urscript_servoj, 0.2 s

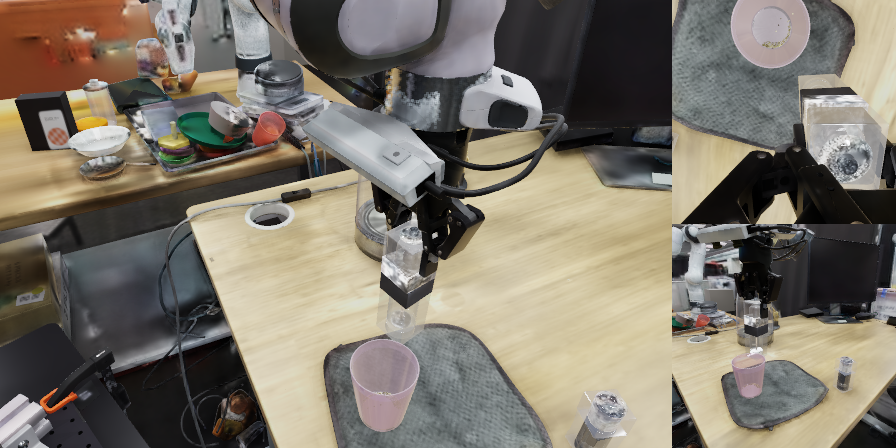R joints 7 -1 -30 -135 4 135 -15, 465 -188 179, 3 3 -100, 17 98 4, 45. Camera 106 -415 511, 59 57 -57, 69 -72 0
servoj([0.1256, -0.0250, -0.5223, -2.3576, 0.0617, 2.3533, -0.2635])
rq_move(126)

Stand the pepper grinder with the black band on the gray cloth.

servoj([0.0854, 0.1650, -0.5321, -2.2434, 0.1439, 2.3785, -0.3697])
rq_move(240)
